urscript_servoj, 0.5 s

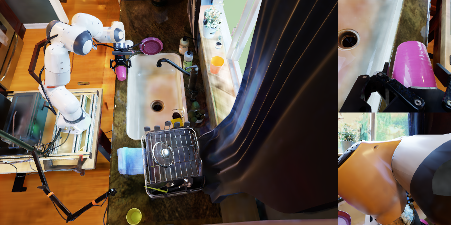R joints 50 26 13 -116 -22 102 -31, 261 344 35, -1 -64 -77, -96 -21 19, 85. Camera 572 -623 1303, 2 45 -89, 100 -3 1
servoj([0.8672, 0.4467, 0.2276, -2.0260, -0.3925, 1.7824, -0.5376])
rq_move(8)

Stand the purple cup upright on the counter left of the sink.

servoj([0.8728, 0.4489, 0.2263, -2.0158, -0.3990, 1.7719, -0.5199])
rq_move(170)
